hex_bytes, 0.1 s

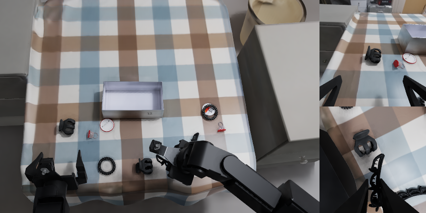R 95 851 188, -32 94 10, 34 1 94, 19. L -212 850 210, -6 35 93, 100 -3 8, 99. Camera 916, 7 92 39, 100 -7 0

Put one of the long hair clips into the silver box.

88A84179A80082A7F1FFF80080080080080080001C
